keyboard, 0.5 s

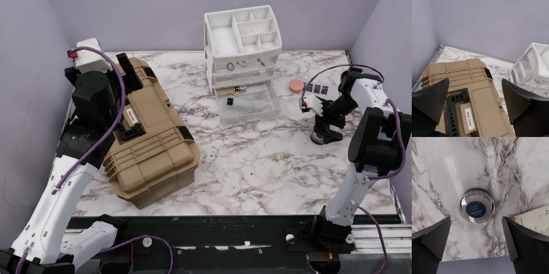R 412 897 527, -30 95 3, 18 2 98, 84. L -232 568 504, -17 8 98, 97 -18 19, 87. Camera 952, 0 87 49, 100 0 0

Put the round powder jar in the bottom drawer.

R> a2 f31 s3
